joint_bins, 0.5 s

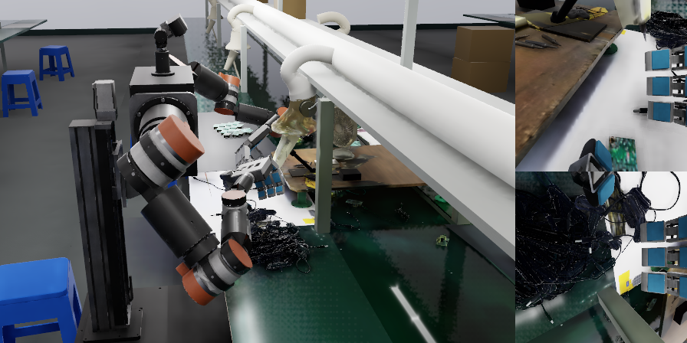R joints 130 -66 3 110 -52 -17 -107, 273 -84 114, 29 -1 -96, -77 -59 -23, 53, tips -101 -59 140, -108 -125 141, -84 -144 139, -57 -160 136. L joints -142 -58 -37 39 -113 -125 -11, 359 362 51, 56 -40 -72, -47 -88 12, 65, tips -102 58 140, -114 138 143, -85 152 141, -54 162 136. Camera 42 -1768 838, 13 93 -34, 99 -14 0

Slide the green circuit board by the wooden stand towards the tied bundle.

128 128 128 128 128 128 128 97 128 128 128 128 128 128 128 128 128 128 128 128 123 119 128 109 139 122 143 114 128 128 128 128 128 128 128 128 128 128 128 128
